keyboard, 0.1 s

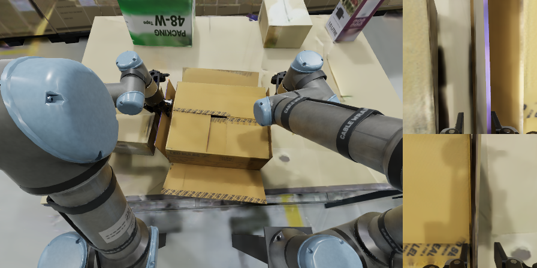R 301 716 425, 0 100 0, 100 0 -10, 32. L -158 758 469, 21 98 -1, 97 -21 -9, 32. Camera 900, 1 90 44, 100 -1 0

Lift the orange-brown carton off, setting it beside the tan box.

R> r8 s1 L> r8
